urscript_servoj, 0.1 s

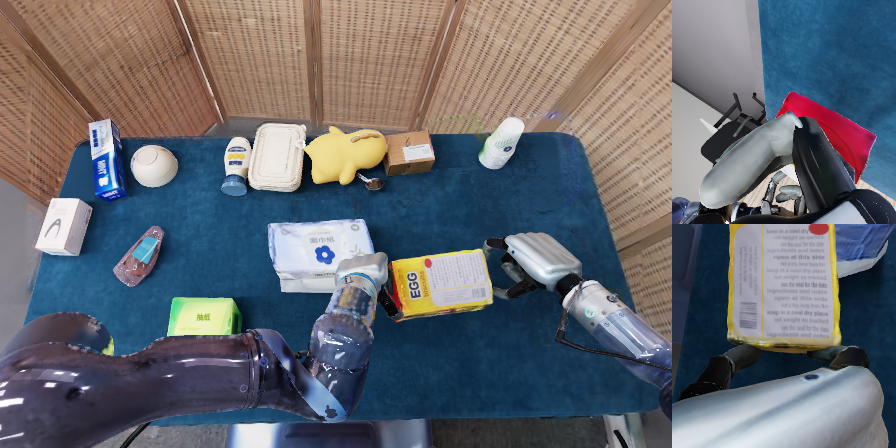R joints 12 -49 53 -107 -44 4 -22, 398 -298 209, -11 50 -86, 99 12 -6, 43, tips 1 91 123, -5 128 145, -20 74 102, -28 70 78, -43 71 65. L joints -116 -73 -26 -86 -84 54 64, 348 -118 222, -33 -69 -64, 84 8 -53, 43, tips 3 89 124, 19 131 143, 28 80 100, 37 74 77, 49 74 66. Camera 229 -12 854, 39 -1 -92, 0 -100 1
servoj([0.2059, -0.8501, 0.9274, -1.8644, -0.7758, 0.0712, -0.3847]) # right
rq_move(152) # right
set_thumb([0.001, 0.091, 0.123]) # right
set_index([-0.005, 0.128, 0.145]) # right
set_middle([-0.020, 0.074, 0.102]) # right
set_ring([-0.028, 0.070, 0.078]) # right
set_little([-0.043, 0.071, 0.065]) # right
servoj([-2.0165, -1.2795, -0.4518, -1.4976, -1.4574, 0.9369, 1.1214]) # left
rq_move(146) # left
set_thumb([0.003, 0.089, 0.124]) # left
set_index([0.019, 0.131, 0.143]) # left
set_middle([0.028, 0.080, 0.100]) # left
set_ring([0.037, 0.074, 0.077]) # left
set_little([0.049, 0.074, 0.066]) # left

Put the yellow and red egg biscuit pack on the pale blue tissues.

servoj([0.2175, -0.8467, 0.9170, -1.8794, -0.7682, 0.0722, -0.3807]) # right
set_thumb([0.001, 0.091, 0.124]) # right
servoj([-2.0164, -1.2761, -0.4614, -1.4914, -1.4554, 0.9195, 1.1223]) # left
rq_move(148) # left
